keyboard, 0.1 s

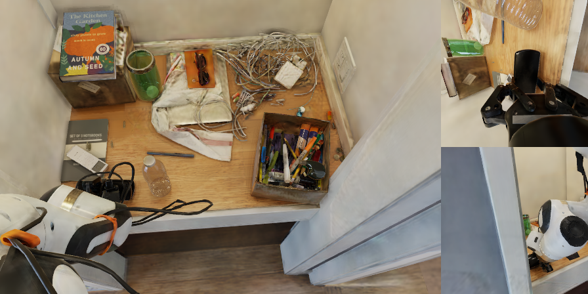R -337 899 320, 2 71 70, 1 70 -71, 62. Camera 943, 0 89 46, 100 0 0

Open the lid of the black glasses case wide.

> r1 s1 i2 x40
